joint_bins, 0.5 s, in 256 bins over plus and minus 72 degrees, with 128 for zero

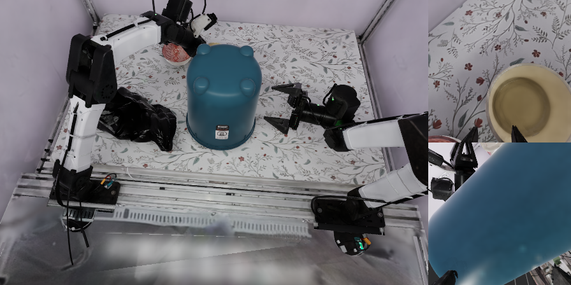R joints 22 92 24 58 -53 119, 273 -143 152, 26 96 -10, -58 7 -81, 94. L joints -26 137 118 -31 12 20, 537 92 98, 47 -48 -74, -76 -64 -8, 31. Camera -155 4 768, 42 2 -91, 8 -100 2

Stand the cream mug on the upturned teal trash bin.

128 128 128 128 128 128 254 128 128 128 128 128 128 82
